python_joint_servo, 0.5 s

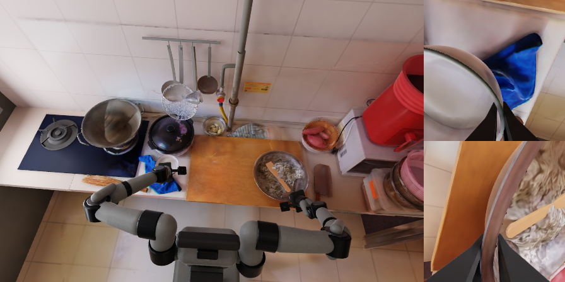R joints -64 86 -100 -88 -22 -20 -3, 295 -433 106, 43 17 -88, 83 32 47, 14. L joints -58 69 -78 -122 6 49 -39, 376 242 129, 16 2 -99, -98 -15 -16, 5. Camera -82 -4 1343, 49 1 -87, 5 -100 2
right.servo_j([-1.119, 1.501, -1.750, -1.531, -0.377, -0.350, -0.056])
right.gripper.move(0.014)
left.servo_j([-1.015, 1.210, -1.353, -2.125, 0.108, 0.849, -0.686])
left.gripper.move(0.005)

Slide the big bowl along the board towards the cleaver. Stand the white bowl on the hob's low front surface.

right.servo_j([-0.985, 1.443, -1.604, -1.332, -0.385, -0.470, -0.033])
right.gripper.move(0.000)
left.servo_j([-1.002, 1.358, -1.321, -2.013, 0.107, 0.639, -0.724])
left.gripper.move(0.000)
